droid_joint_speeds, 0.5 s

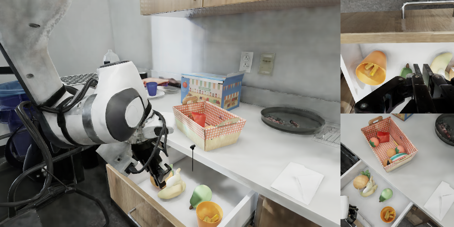R joints 8 7 -10 -153 -34 174 35, 468 14 203, 25 -8 -96, 6 100 -6, 10. Camera 170 -347 589, 64 68 -36, 72 -69 -1

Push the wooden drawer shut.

[-0.01, -0.19, -0.08, -0.28, -0.44, 0.10, 0.32, 0.89]
